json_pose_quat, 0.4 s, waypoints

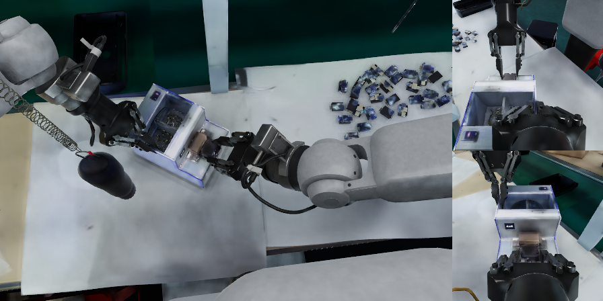R 359 26 90, 40 59 -70, 82 -57 -1, 36. L 358 130 127, -36 -53 -77, -83 56 0, 5. Camera 121 23 879, 28 -3 -96, -12 -99 0
{"right": {"position": [0.359, 0.026, 0.090], "rotation": [0.183, -0.816, -0.428, -0.343], "gripper": 0.036}, "left": {"position": [0.358, 0.130, 0.127], "rotation": [0.299, 0.440, -0.832, 0.158], "gripper": 0.005}}

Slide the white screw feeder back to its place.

{"right": {"position": [0.359, 0.024, 0.095], "rotation": [0.177, -0.821, -0.431, -0.331], "gripper": 0.000}, "left": {"position": [0.357, 0.129, 0.129], "rotation": [0.314, 0.437, -0.826, 0.166], "gripper": 0.000}}
